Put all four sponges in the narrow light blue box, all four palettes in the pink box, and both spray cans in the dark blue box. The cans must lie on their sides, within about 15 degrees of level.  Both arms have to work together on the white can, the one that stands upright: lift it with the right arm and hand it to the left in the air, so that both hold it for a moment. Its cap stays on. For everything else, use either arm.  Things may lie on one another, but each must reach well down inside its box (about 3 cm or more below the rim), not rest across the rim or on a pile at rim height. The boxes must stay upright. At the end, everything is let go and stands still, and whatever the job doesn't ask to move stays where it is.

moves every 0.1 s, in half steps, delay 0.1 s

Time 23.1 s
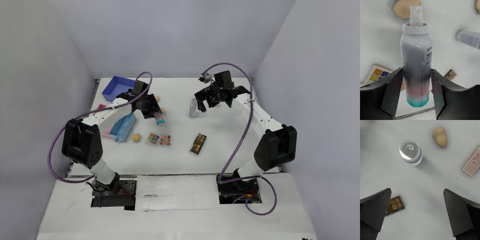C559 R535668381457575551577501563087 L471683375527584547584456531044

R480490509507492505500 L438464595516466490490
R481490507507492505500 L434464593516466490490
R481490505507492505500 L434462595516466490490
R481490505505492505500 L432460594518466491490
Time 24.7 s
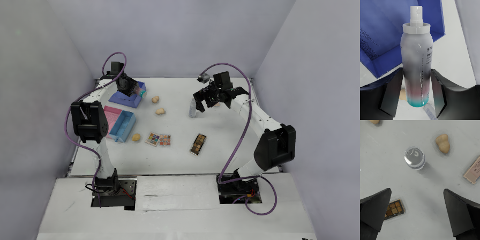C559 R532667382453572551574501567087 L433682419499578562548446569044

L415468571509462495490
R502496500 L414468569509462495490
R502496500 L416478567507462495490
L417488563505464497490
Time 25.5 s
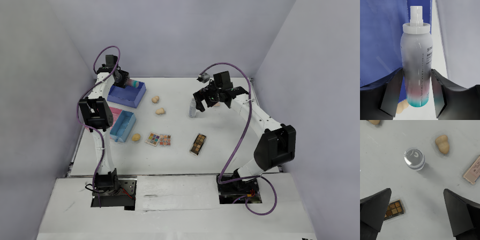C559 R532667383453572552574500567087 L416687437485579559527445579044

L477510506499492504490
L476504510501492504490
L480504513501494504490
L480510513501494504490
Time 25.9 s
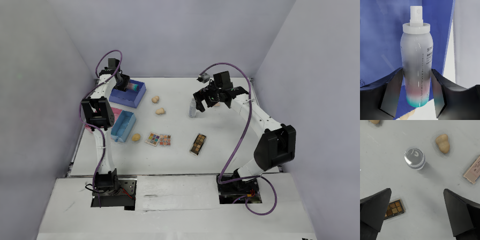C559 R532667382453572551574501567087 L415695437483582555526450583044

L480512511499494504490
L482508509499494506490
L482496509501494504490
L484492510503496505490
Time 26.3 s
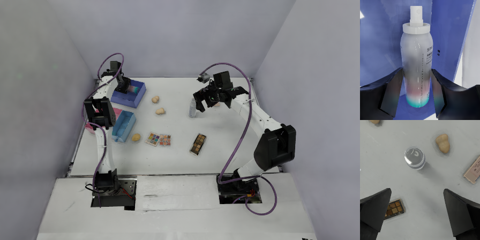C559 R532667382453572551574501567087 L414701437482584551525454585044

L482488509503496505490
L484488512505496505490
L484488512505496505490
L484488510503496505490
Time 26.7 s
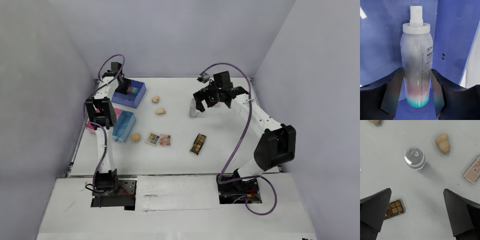C559 R532667382453572551574501567087 L414704437481585550525455586044

L482492509503496505490
L482498509501496504490
L483500507501496504490
L483498505501496504490
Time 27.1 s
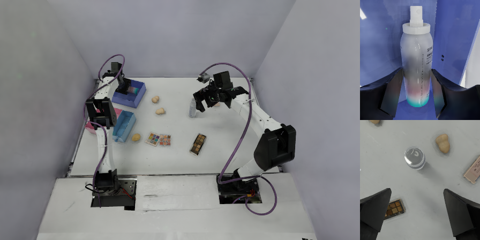C559 R532667382453572551574501567087 L414704437481584550525455586044

L484498501499496504490
L484498501
L484498501
L484498499499496504514
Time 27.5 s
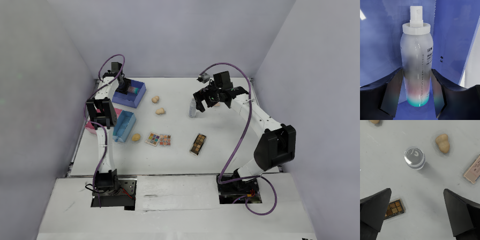C559 R532667382453572551575501567087 L414704438481584550525455585044

L486498500499496504512
L490498498499496504511
L494496499
L498496500
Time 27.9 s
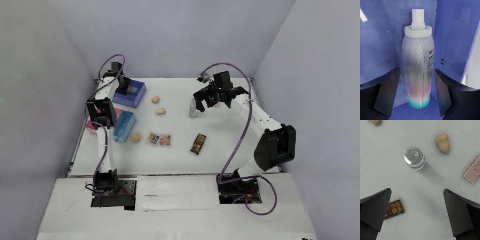C559 R532667382454572551575501567087 L413705438479584550525456586056

L500494500
L502496502
L502498500
hold
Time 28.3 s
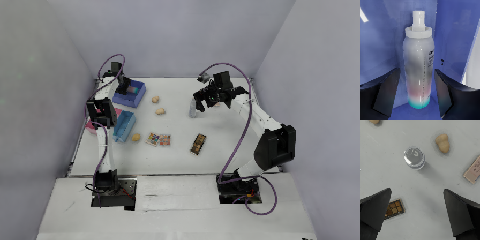C559 R532667382454572551575501567087 L412704438478584550525456586056

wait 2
R487516508
R475534516
R463556526502500502500
R452572531
R455580529
R463576526
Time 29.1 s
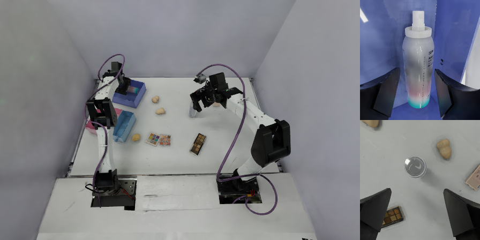C559 R528672386453572552574500567087 L412704438478584550525456586056

R474556520
R479548519
R482544513
R480546509
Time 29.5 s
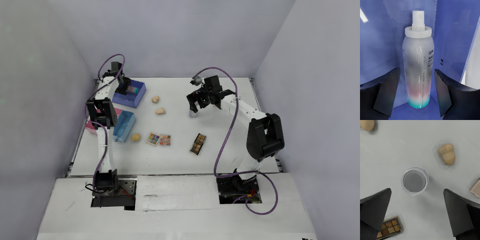C559 R525679390453571552574500567087 L412704438478584550525456586056

R483548505
R484546501
R486544502
R488538498
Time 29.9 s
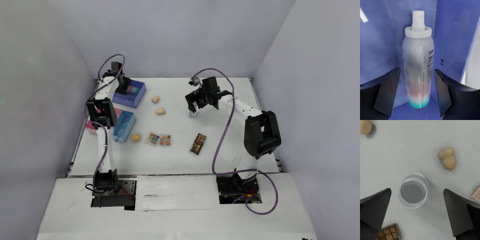C559 R523682392453571553575500567087 L412704438478584550525456586056

R488538496
R488540496
R488542498
R489542494
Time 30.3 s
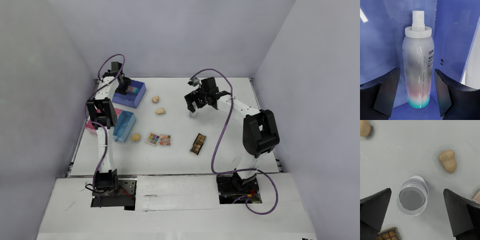C559 R522683393453570553575499567087 L412704438478584550525456586056

R493536493
R493530491
R494526489496500499460
R494528489496500499460
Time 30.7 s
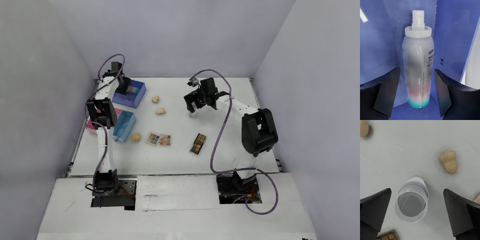C559 R522685394453570553575499567082 L412704438478584550525456586056

R494528489496500499460
R495526491496500499460
R499518496496502499460
R503518494496502499460
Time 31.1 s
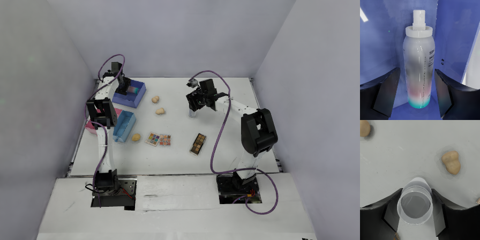C559 R521686393453570554575500567044 L412704438478584549525456586056

R503518492494500497460
R503518492
R506516491494500497490
R504516490494500497490
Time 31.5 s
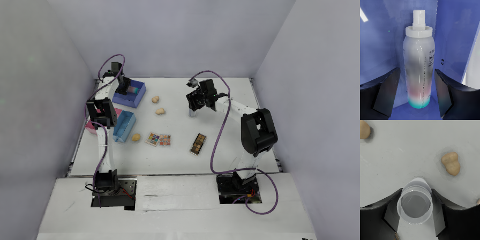C559 R520686394452569554575500566044 L412704438478584549525456586056

R504516490494500497490
R504516490494500497490
R504516490494498497490
R504516490494498497490
R504516490494498497490
R504516490494500497490
R506488489494500497490 L500468500504502499500
R506458489494500497490 L500438500509502497500
R490422484500494502490 L500392498513502496500
R475386482505490509490 L498346498519500495500
R471388489510490512490 L496358497517500497500
R456382497521488522490 L494354499521500497500
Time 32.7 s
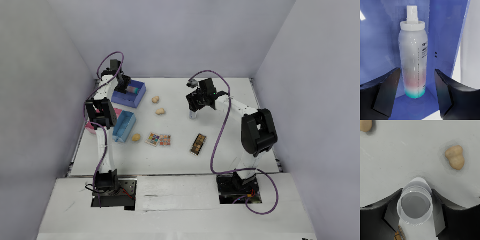C559 R520686390454574549574502567044 L414696438480583552525453584056

R445380499530484529490 L495370493519502497500
R434376497535482536490 L494380487517504497500
R439380502535484534490 L494398489514502498500
R425378500540480541490 L501396484522514504531
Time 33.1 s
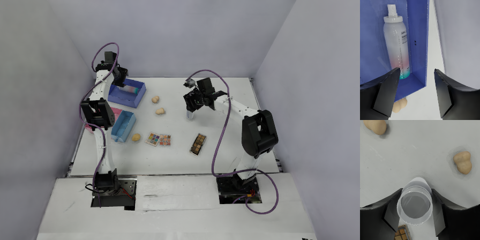C559 R515682388448571548571504570044 L414682438482579559525446580056

R413372500545476548490 L512392478529526509531
R399368496550472553490 L519402469536536514522
R415366500545476548490 L512408490537530512500
R438366510540484539490 L504426511533520509500
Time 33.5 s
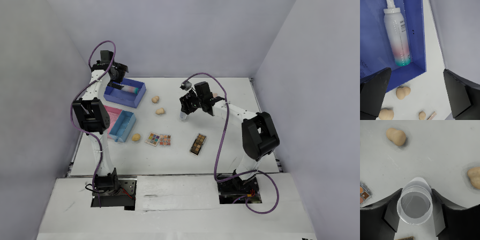C559 R506681385437561548564507576044 L417674431487575564533442574086

R435358512544482544490 L508440515535524512500
R424356504549478548490 L515464496532534515500
R431366499544480544490 L512470488524530514500
R418360493547476548490 L515442494536534516500
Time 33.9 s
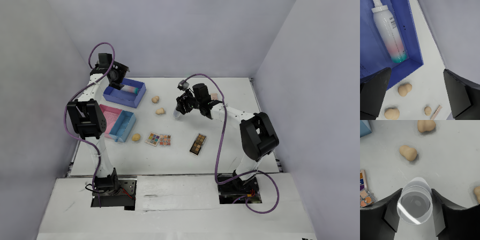C559 R499678384428550549559507580044 L419672430493569572543437564086

R439364500542482541490 L507430509534524514500
R441366503542482541490 L513444496536530516500
R441374499540482541490 L518448491538536518500
R445382499538482539490 L526460480541544521500
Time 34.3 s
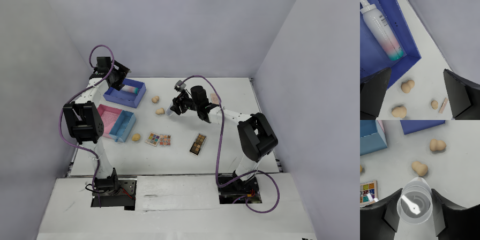C559 R491673383420537548553506585044 L422669428499560580553433551086

R448392498535482536490 L528456480543548523500
R464404500530486529490 L529448484549550524500
R475410502524490524490 L531444485551552524500
R483412503523492520490 L533446481551552524500
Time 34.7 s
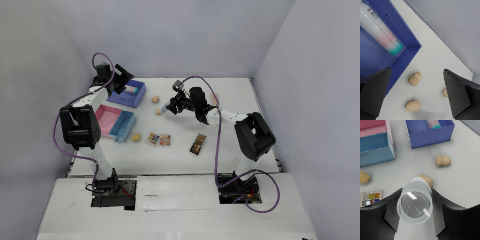C559 R486670382415527546549505587044 L427670422512551585566432531086

R485414504521494518490 L534448479550552526500
R485416504521494518490 L536448477550552526500
R486416502521494518490 L536452476550554526500
R488418502521494518490 L537452474549554524500
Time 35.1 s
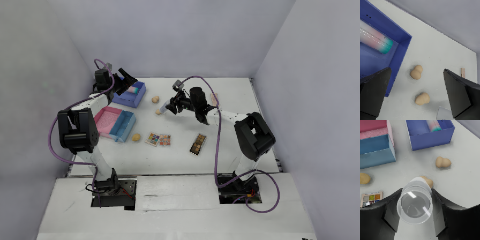C559 R486669382415525545548504588044 L432669417528539588576435504086

R489426502518496515490 L535456471549554524500
R493436503516498511490 L535458469549552524500
R497446504513498508490 L538460466549552524500
R499458504509500506490 L538462464549554524500
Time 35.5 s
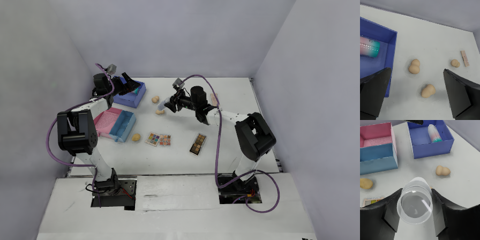C559 R484663382412518545546502589044 L438668413546528584579443476086

R499478504 L539462462548554526500
R502498502 L537464461548554526500
R504514503 L537468459549552524500
R504516503 L535472457547552524500
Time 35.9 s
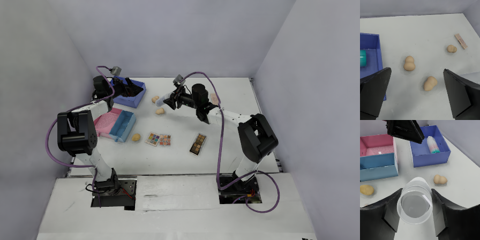C559 R484657382412513545545499589044 L443667407562520576574456450086

R504516503 L536476455545552523500
R504516503 L536478455545554523500
R502516502 L536480453545554523500
R502516502 L538484452543554523500
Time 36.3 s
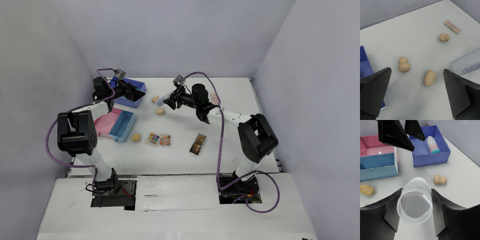C559 R484657382412513545545499589044 L448665402577514563564473428086

R502516502 L540486452541554523500
R502514502 L543484450539554521500
R502514502 L540480452539554521500
R502512502 L544476452542556519500
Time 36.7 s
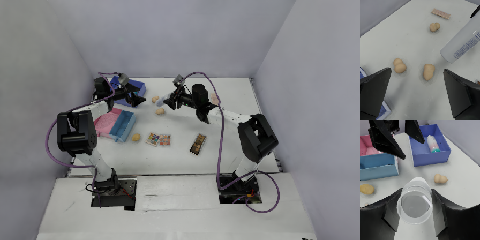C559 R484657382412514545545500589044 L452667396587514547548492413086

R502510502 L546478451540556519500
R500508502 L551486448536556518500
R500508502 L556498442532556517500
R500508500 L568516440526554514500
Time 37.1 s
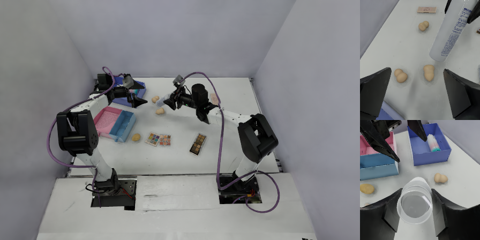C559 R484658382412514545545500589044 L458662392594518529526517405086

R500508500 L579534438518552513500
R500506500 L582538444509540508500
R500506500 L580528458506528503500
L553516476502516500500
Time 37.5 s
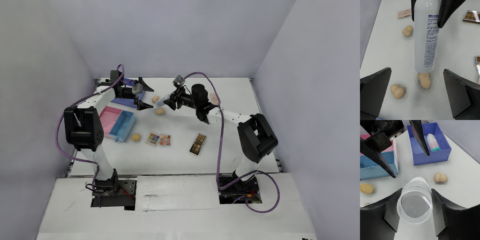C559 R484658382412515545545500589044 L470665385597524510502529404086

L542516491498508498500
L535512500
L535514500
L533512499
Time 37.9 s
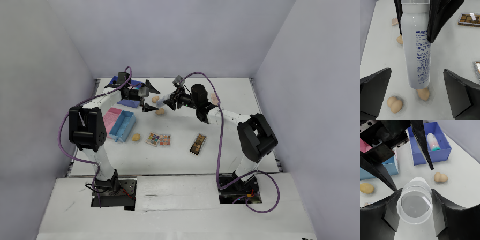C559 R484658382412515545545500589044 L476668383597524505497531405086

L533506499
L526500500
L518498501
L516500499
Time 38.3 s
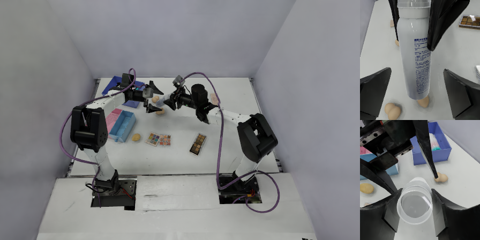C559 R484658382412515545545500589044 L481669384597524505497531405086

L519502497
L521504495
L519502495
L513500496
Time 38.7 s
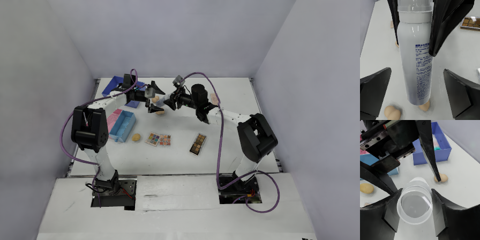C559 R484658382412515545545500589044 L483669384597523505498531405086

L507500497
L505502495496500499460
L503502494496500499460
L503502494496500499460
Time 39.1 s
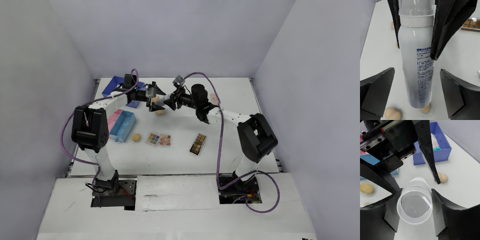C559 R484658382412515545545500589044 L484669384597523505498531405061

L503498496498500500460
L503496496500500500460
L503496496500500500460
L502496498500500500460
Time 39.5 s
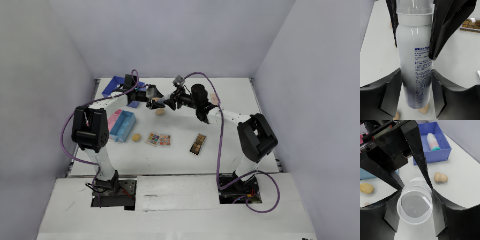C559 R484659382412515545545500589044 L484670384597523505498530405044

L502496498
L502496498
L502496498
L502496498
L502496498
L502496498
L502496498
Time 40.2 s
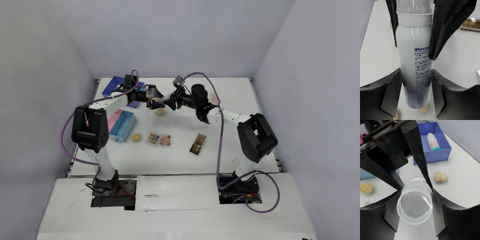C559 R484659382412515545545500589044 L484670384597524506498530405044

L502496498
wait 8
R500500500500500500540
R500500500500500500540
R500500500500500500540
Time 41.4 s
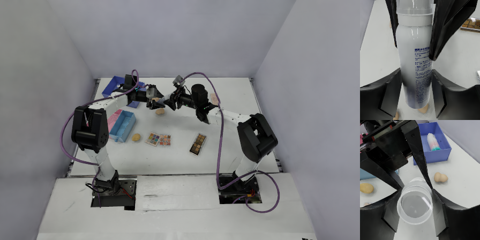C559 R484658382412514545545500589062 L485670383597524505498529404044

R500506498498500500507 L493498503
R500508498 L489500508
R500508498 L491500507
R502506498 L491500505
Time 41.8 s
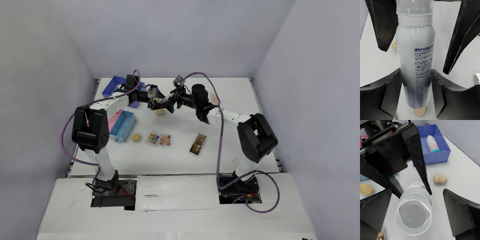C559 R484658383412514545545499589086 L486670382597524504497528404044

R502506498 L491500505
R500506498 L493500505
R522502487 L495500503
R542498476
R566490466
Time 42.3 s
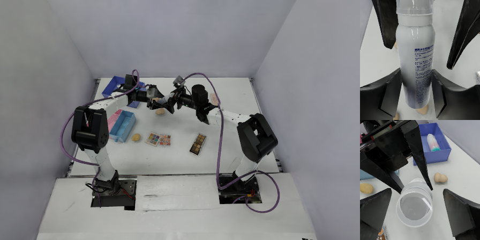C559 R485660381412515545545500589086 L485670383597524505498530405044

R577468462
R583456461504500503500 L482504511501500506490
R582464459 L462506524504498513490
R578478456497500495500 L439508539509494520490
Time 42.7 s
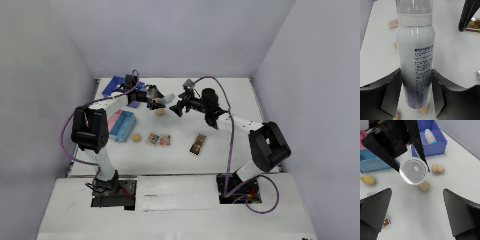C559 R496657376413514547548500588086 L484670383597525505497531405044

R580490456493502493500 L425516553512492526490
R582496457489508490500 L419540552507490532490
R584498459487512490500 L417554549504490535490
R583500461485514490500 L418556545504490537490
